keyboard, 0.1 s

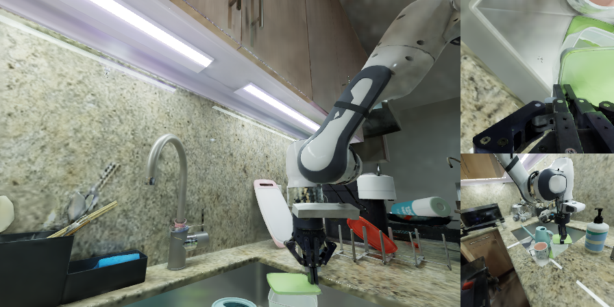R 207 191 508, 2 100 -3, -100 2 -1, 6. Camera 200, -1 -22 98, 100 -3 0

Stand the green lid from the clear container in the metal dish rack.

> d2 r14 i1 q3 l1 x6
